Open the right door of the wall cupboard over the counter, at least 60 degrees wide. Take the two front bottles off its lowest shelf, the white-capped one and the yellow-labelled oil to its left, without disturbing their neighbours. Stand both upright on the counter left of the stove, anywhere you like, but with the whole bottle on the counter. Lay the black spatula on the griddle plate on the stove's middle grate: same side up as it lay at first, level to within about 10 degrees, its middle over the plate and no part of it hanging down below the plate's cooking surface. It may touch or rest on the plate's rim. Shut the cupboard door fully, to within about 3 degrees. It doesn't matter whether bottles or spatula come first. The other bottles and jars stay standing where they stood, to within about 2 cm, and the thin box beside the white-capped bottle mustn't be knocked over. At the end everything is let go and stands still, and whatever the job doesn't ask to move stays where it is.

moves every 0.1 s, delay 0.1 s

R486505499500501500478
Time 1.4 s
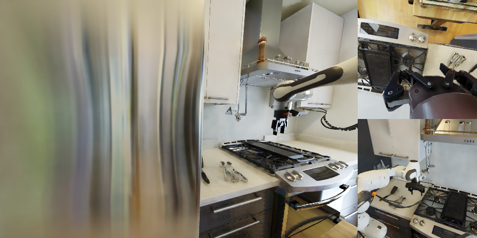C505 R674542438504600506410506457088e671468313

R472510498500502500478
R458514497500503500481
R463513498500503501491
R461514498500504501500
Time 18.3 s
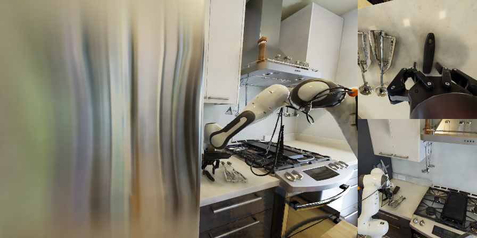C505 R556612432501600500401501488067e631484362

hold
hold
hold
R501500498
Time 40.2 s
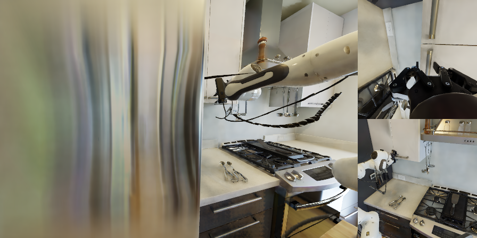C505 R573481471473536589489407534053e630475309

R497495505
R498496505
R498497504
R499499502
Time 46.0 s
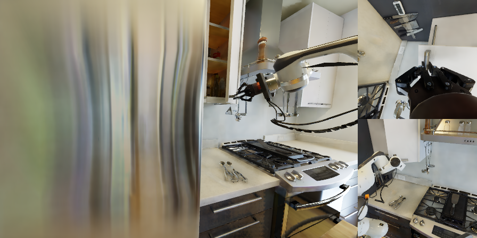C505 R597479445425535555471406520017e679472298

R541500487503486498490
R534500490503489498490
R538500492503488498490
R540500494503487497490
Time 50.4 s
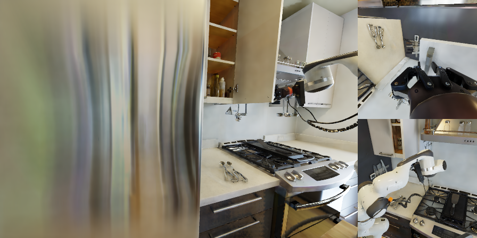C505 R648480447406534503465407487042e689471328

R505495495
R503495495
R500496495
R498498496
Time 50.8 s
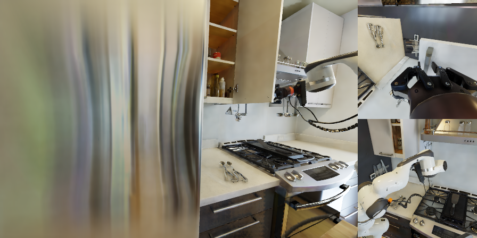C505 R650479446406533504466407487042e690471327

R497500498
R498501500
R513497497
R527491494500501499500
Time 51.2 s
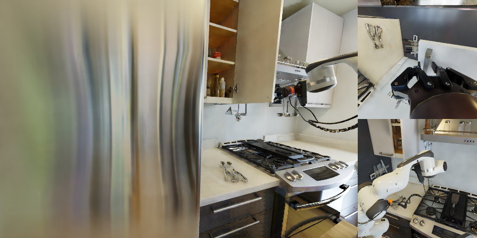C505 R649478445405532503468406486042e691472326

R540486491
R538486475503503497500
R529488462504504496500
R519490451505505495500
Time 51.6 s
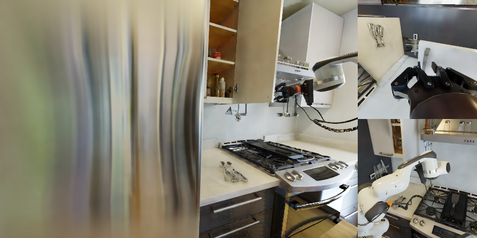C505 R658476443406532508467407486042e692472323

R510494460504503496500
R503497460505505496500
R498501460506506496500
R495503455507507495500
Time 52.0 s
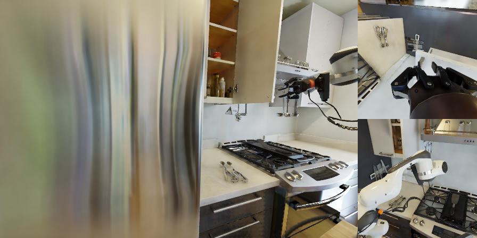C505 R662472431408536514462409482042e694474309

R496503464506505496500
R488502467507506495500
R479502471508507494500
R470503472509508492500
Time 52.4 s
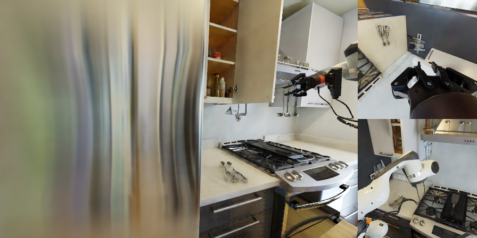C505 R659470420411539522456413477042e692478293

R463504476510508490500
R461504481510508490500
R461504485510507490500
R474506491507505493500
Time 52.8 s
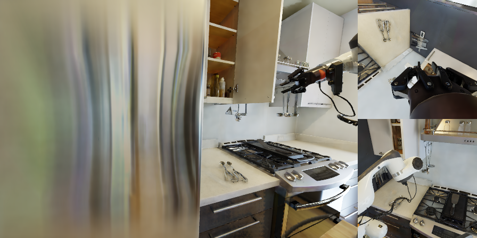C505 R646468413417545533446421471042e687483280

R475505496507506493500
R473503501507507492500
R467501502509508490500
R476502502506506492500
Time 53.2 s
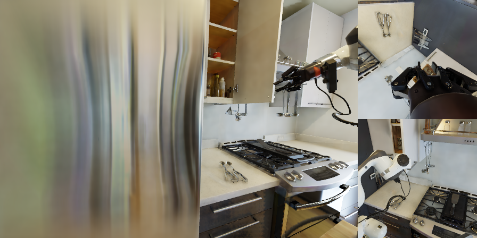C505 R635467411422548541438429467042e683487274

R477500507507507492500
R477497513508509491500
R475495516508509491500
R472494522509510489500
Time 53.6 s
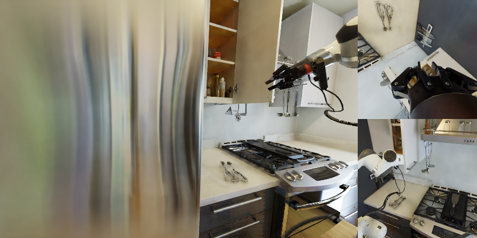C505 R624466412430550551430438465042e678488271

R473492528509511489500
R477491531508511489500
R479490538508512490500
R480486543508512490500
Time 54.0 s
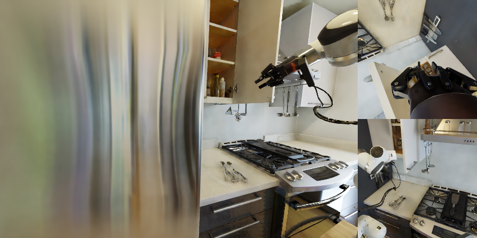C505 R613463416441551563421450466042e671487270

R482483545507512490500
R482480548508512490500
R482478551508512490500
R483478550508511491500
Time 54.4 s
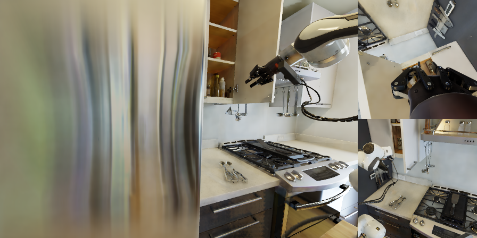C505 R605460426454549574412462471042e662483274

R483476551509511492500
R484474551510512492500
R487474547510511493500
R487473548511511493500
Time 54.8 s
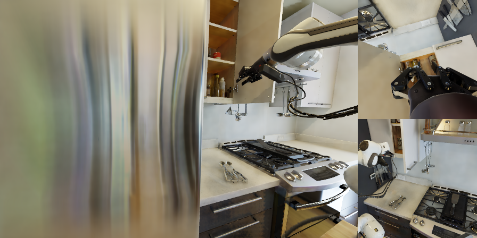C505 R598455437467544584406474477042e651480281

R488470548512511493500
R491472543511510494500
R491468546514510494500
R492463549516511494500
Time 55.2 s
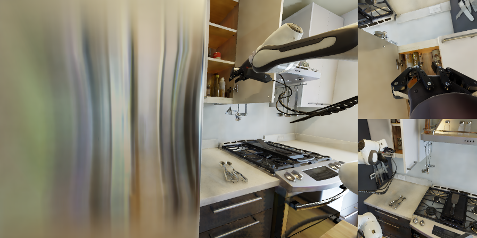C505 R592450447480534592402485484042e640478288

R491459552519512494500
R492456553520513493500
R495458553519511494500
R498458552517510496500
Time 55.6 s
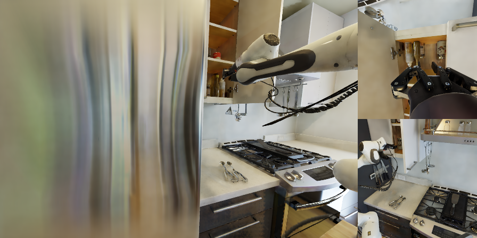C505 R586442459492517598400496492042e627480298

R501459548515509497500
R505464534511507499500
R508467528507505500500
R509470523505503501500
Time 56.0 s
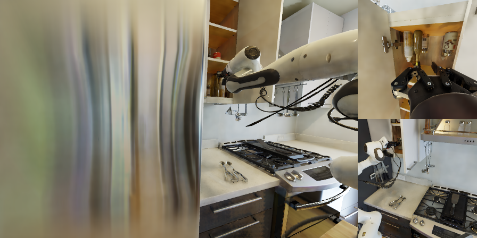C505 R583438473499505600400502499042e617482310

R509471521504502501500
R510472521503502502500
R511473520503501502500
R511473517502500503500
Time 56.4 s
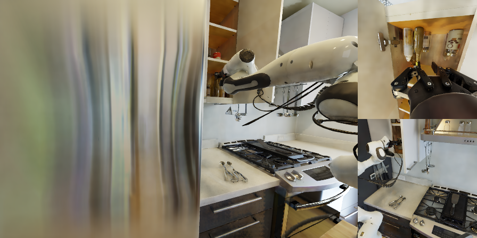C505 R582437478501503600400504501042e614483316

R511473515502500503500
R510473513502500503500
R511473513502500503500
R511473513502500503500
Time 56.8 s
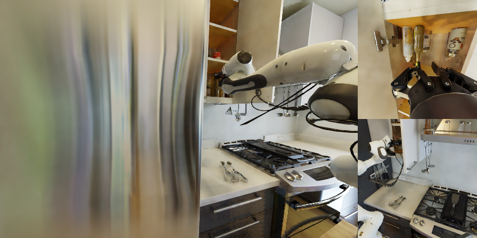C505 R582436482501503600400504501042e614483320

R511473510502500503500
R512474507502500503500
R512474504502500503500
R512475502502500503500
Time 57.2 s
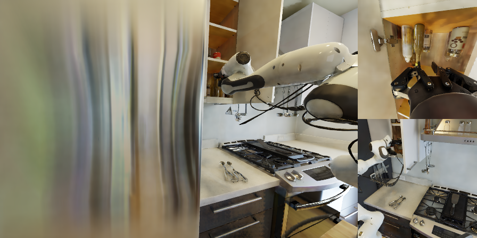C505 R582436484501503600400503501042e614483322

R511475502502501503500
R511475502502501503500
R511478502
R509486501
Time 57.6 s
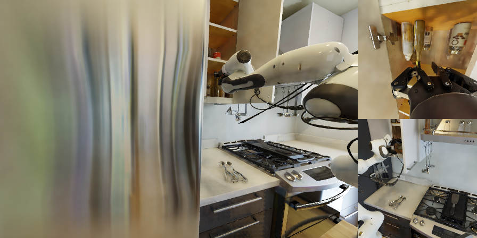C505 R583432485501501600400502501042e615482323

R506494500
R502500499
R500503498
R499504498
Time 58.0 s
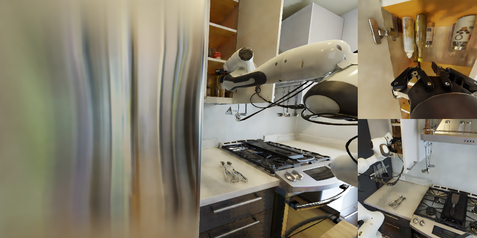C505 R585429485501501600400500501042e617481325

R499504498
R498503498
R498503498
R499502498
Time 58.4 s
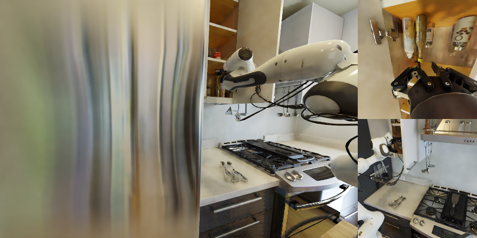C505 R585429485501501600400501501042e617481325

R500502499
R501502499
R502501500
R503501500
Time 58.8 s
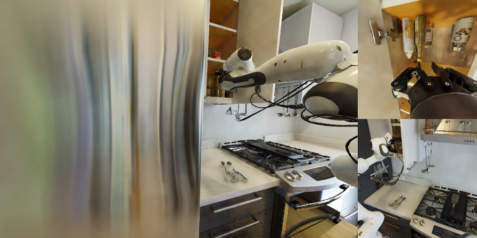C505 R585429485502501600400501502042e616482324

R502501500
R502500500
hold
hold
hold
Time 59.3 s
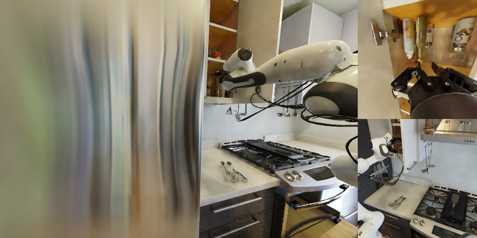C505 R585430485502501600400501502042e616482325

hold
R501498514
R503495529
R503494533
R504490542
R503484545
R501482538
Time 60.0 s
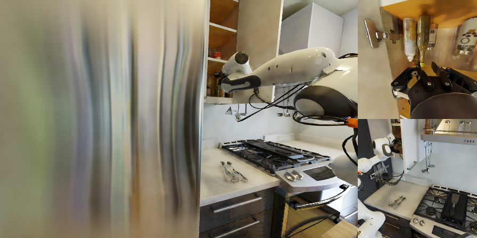C505 R587432493504502600400502504042e616482332

R501480536
R500480531
R498480527
R498480519
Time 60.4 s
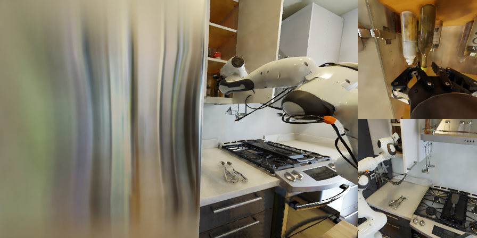C505 R588432505504502600400502504042e617484344

R498480515
R497480512501497500500
R497481510501497500500
R498481509
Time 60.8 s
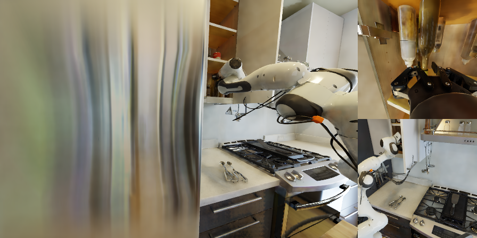C505 R588432510504502600400502503042e619485351

R499481508
R498481508
R498481507
R498482506
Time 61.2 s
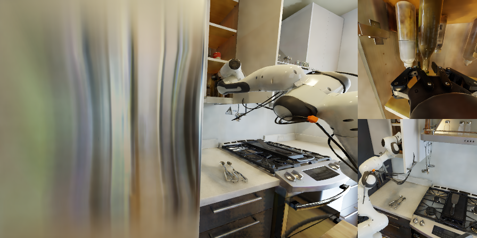C505 R588432514503502600400501503042e620486355

R498482503
R497482501
R497482499
R497482498
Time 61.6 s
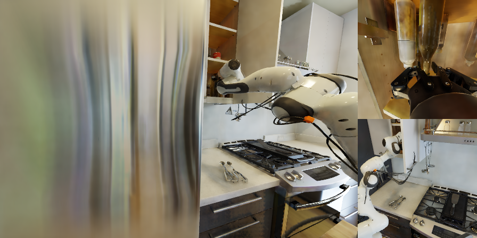C505 R588432516503503600400501503042e621487357

R498482497
R498482497
R498483497
R498488497
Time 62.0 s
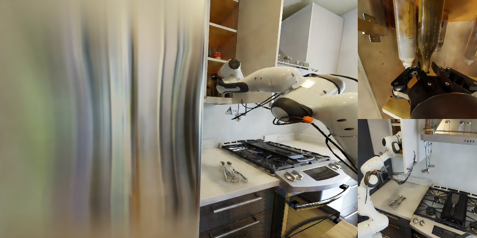C505 R588429516502502600400501502042e621488358

R499493498
R499497499
hold
hold
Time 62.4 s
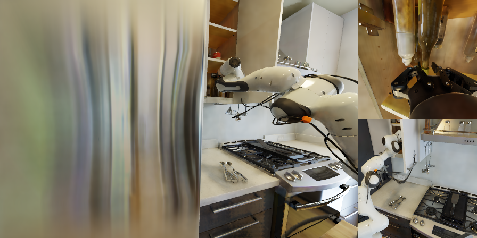C505 R587427515501501600400502501042e621488359

hold
hold
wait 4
R501501499500500501460
R501501499500500501460
